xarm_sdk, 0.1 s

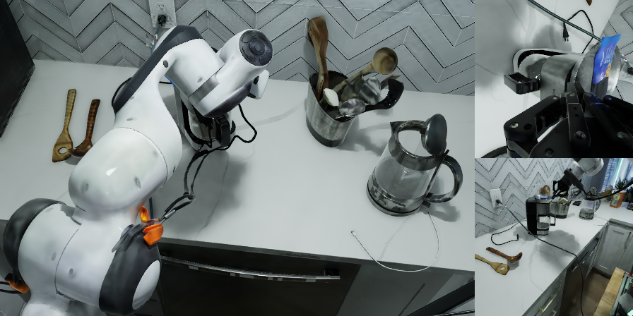R 637 -69 285, 46 41 -78, 61 49 62, 6. Camera -186 -279 1090, 61 10 -79, 16 -99 0
arm.set_servo_cartesian([637.0, -68.8, 285.0, 141.7, -1.3, 129.7])
arm.set_gripper_position(57)

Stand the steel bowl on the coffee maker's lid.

arm.set_servo_cartesian([687.9, -77.5, 302.0, 141.3, -0.2, 130.1])
arm.set_gripper_position(0)
